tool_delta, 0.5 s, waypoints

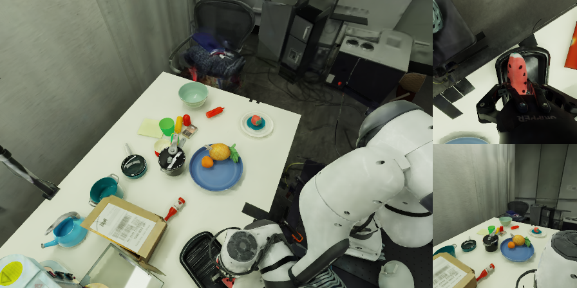R 34 910 74, -8 99 -8, -82 -11 -56, 43. Camera 955, 0 83 56, 100 0 0

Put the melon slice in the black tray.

R497499502500498499460
